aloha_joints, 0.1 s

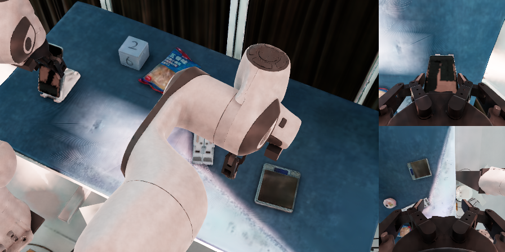R joints 1 -40 -1 -153 1 111 45, 325 -249 300, -3 3 -100, -100 1 3, 85. L joints 28 -7 -9 -157 -8 157 154, 398 391 126, 13 1 -99, -12 99 0, 73. Camera -158 -399 1193, 47 27 -84, 50 -86 0
[0.491, -0.128, -0.154, -2.748, -0.132, 2.741, 2.686, 0.85, 0.012, -0.707, -0.019, -2.675, 0.014, 1.943, 0.779, 1.00]

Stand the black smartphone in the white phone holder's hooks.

[0.500, -0.088, -0.151, -2.713, -0.113, 2.755, 2.689, 0.38, 0.012, -0.707, -0.019, -2.675, 0.014, 1.943, 0.779, 1.00]
